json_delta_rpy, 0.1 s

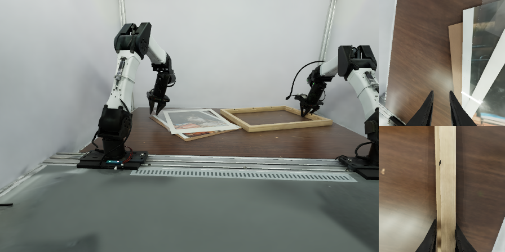R 559 -447 15, 33 7 -94, 28 -96 2, 26. L 389 362 59, 3 30 -95, 43 -86 -26, 29. Camera -560 130 303, 95 6 -31, 6 -100 0

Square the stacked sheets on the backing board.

{"right": {"rotation": {"roll": 0.0, "pitch": 0.0, "yaw": -0.1}, "grip": 0.13}, "left": {"position": {"x": 0.0, "y": 0.1, "z": 0.6}, "grip": 0.32}}
